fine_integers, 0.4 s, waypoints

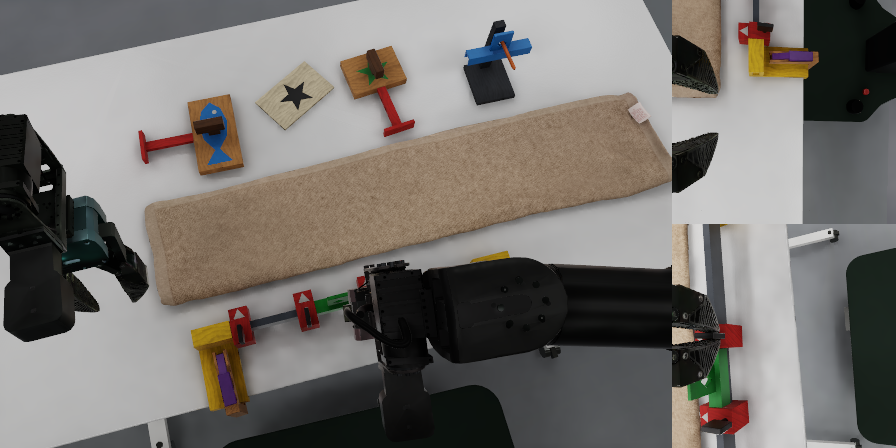R 333 -40 58, 27 -3 -96, 8 100 -1, 6. L 388 271 142, -24 0 -97, -3 100 0, 41. Camera 170 50 856, 33 -8 -94, -23 -97 0
33281,-3979,5826,1085,28658,-264,614,38785,27130,14230,445,-29007,-4,4072

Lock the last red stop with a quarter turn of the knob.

33492,-4151,5861,1078,28623,-266,2045,38839,27207,14270,462,-29009,3,4300
